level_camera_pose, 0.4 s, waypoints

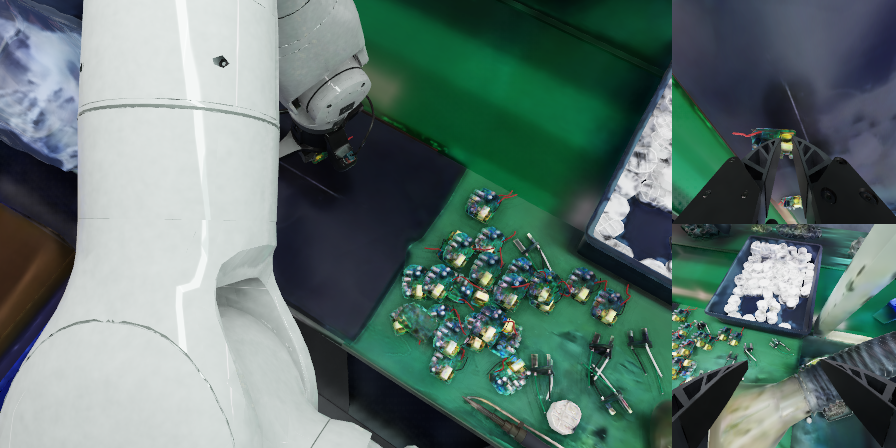R 556 576 12, 18 83 52, 94 1 -33, 89. L -31 730 420, -5 98 17, -82 5 -57, 19. Camera 805, 0 93 37, 100 0 0
R639644253518583552594501467089 L492682355495598517418505443019

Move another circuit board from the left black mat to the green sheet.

L521682325496599516419506442000
